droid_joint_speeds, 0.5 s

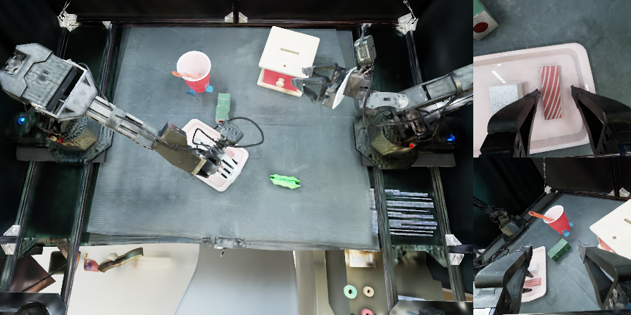R joints 15 -43 65 -97 43 142, 64 -164 243, 46 86 -21, 71 -50 -49, 58. L joints -21 25 11 31 50 -92, -82 24 24, 32 -26 -91, -62 -78 1, 39. Camera -318 -24 836, 29 1 -96, 2 -100 -1

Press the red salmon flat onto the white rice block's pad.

[0.00, 0.00, 0.00, 0.00, 0.00, 0.00, 0.00, 0.00, 0.00, 0.00, 0.00, 0.00, 0.00, 0.39]
